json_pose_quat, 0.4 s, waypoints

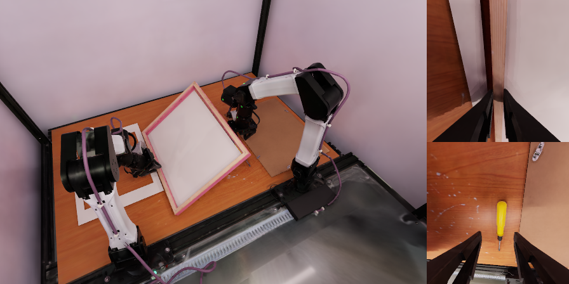R 269 -195 64, -1 7 -100, -8 -99 -7, 49. L 314 152 23, 6 -58 -81, 0 -81 58, 15. Camera -250 178 782, 59 -29 -76, -44 -90 0
{"right": {"position": [0.269, -0.195, 0.064], "rotation": [0.035, -0.999, 0.042, 0.009], "gripper": 0.049}, "left": {"position": [0.314, 0.152, 0.023], "rotation": [0.305, 0.952, 0.011, 0.029], "gripper": 0.015}}

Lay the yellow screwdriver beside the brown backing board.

{"right": {"position": [0.271, -0.193, 0.057], "rotation": [0.002, -0.999, 0.041, 0.006], "gripper": 0.048}, "left": {"gripper": 0.000}}
